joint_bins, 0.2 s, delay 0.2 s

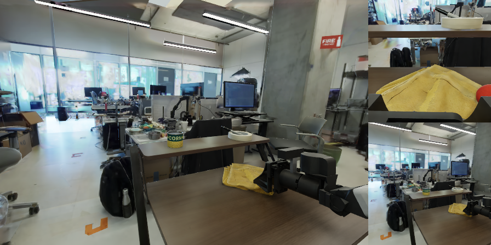R joints -3 189 155 26 -5 0, 751 -24 26, 99 3 -15, 3 -100 -2, 44. Camera 361 471 342, 90 -40 -18, -40 -92 3

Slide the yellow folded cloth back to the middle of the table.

129 126 125 129 137 130 151
